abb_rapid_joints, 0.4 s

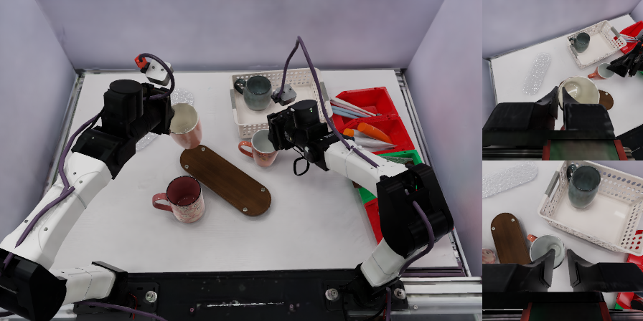R joints 24 95 59 1 -5 0, 410 -102 120, 71 42 -56, 48 -87 -4, 26. L joints -21 72 68 -20 0 0, 369 166 277, 85 -32 -42, -35 -94 0, 9. Camera -173 2 946, 52 -1 -86, -1 -100 0
T_ROB_R: MoveAbsJ [24.3,95.0,59.3,1.4,-4.9,-0.4], vmax, fine, tool0;
T_ROB_R: g_MoveTo 25.9;
T_ROB_L: MoveAbsJ [-20.8,72.0,67.7,-20.2,-0.5,-0.4], vmax, fine, tool0;
T_ROB_L: g_MoveTo 9.4;

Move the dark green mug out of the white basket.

T_ROB_R: MoveAbsJ [23.4,103.5,81.8,-7.2,-2.1,-3.1], vmax, fine, tool0;
T_ROB_L: g_MoveTo 0.0;
